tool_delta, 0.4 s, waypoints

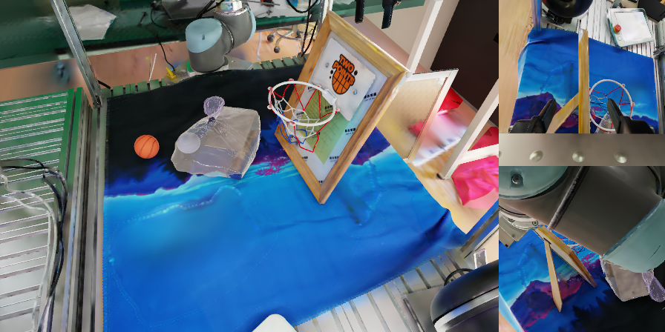R 229 302 639, -6 78 -62, -88 -33 -34, 65. Camera 660, -2 75 67, 100 2 0

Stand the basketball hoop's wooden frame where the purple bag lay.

R491502549500500500501
